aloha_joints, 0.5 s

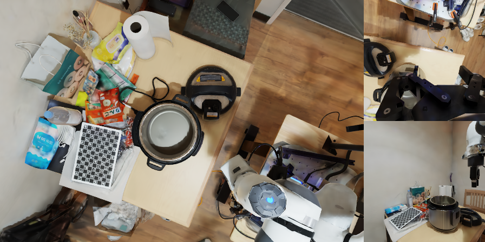R joints 4 -37 -5 -144 2 104 -14, 338 9 418, -7 8 -99, -23 97 9, 88. Camera 576 -73 1238, 1 -3 -100, -91 -41 0
[0.064, -0.650, -0.084, -2.514, 0.037, 1.808, -0.240, 1.00]

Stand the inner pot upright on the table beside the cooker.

[0.076, -0.091, -0.082, -2.110, 0.107, 1.984, -0.155, 1.00]
